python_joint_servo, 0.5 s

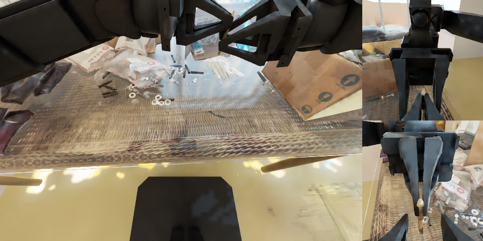R joints -101 58 102 -124 -92 14 9, 450 -53 220, 18 95 -26, 98 -19 0, 35. L joints 78 -37 -75 107 89 -32 -13, 449 -42 247, -18 -98 -3, -98 18 0, 3. Torso joints 140. Base. Camera 219 26 332, 50 0 -86, 0 -100 0
right.servo_j([-1.758, 1.008, 1.777, -2.167, -1.606, 0.236, 0.164])
right.gripper.move(0.035)
left.servo_j([1.362, -0.650, -1.318, 1.872, 1.555, -0.552, -0.233])
left.gripper.move(0.003)
torso.move(0.140)
base.move(0.000, 0.000, 0.000)

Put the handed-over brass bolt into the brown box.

right.servo_j([-1.757, 1.004, 1.777, -2.172, -1.604, 0.229, 0.163])
right.gripper.move(0.000)
left.servo_j([1.362, -0.650, -1.318, 1.870, 1.555, -0.548, -0.233])
left.gripper.move(0.000)
